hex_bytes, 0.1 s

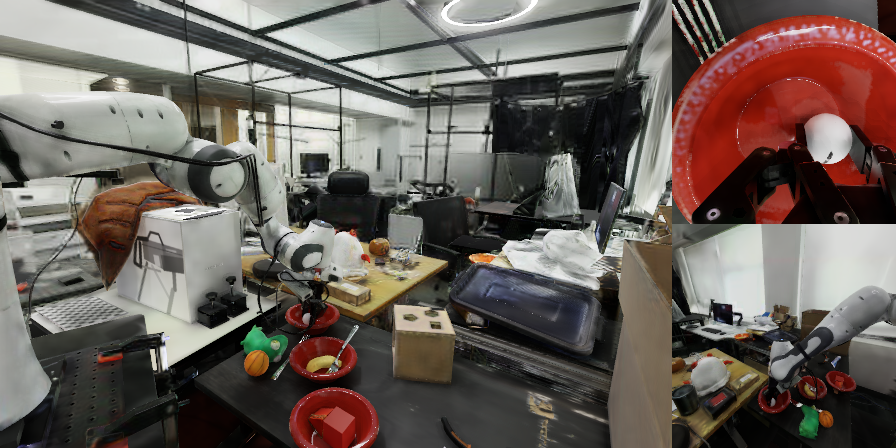R -87 538 993, -15 98 16, -64 -22 74, 39. Camera 564, 0 21 98, 100 -1 0

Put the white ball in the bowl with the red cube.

8008008008008008008F2
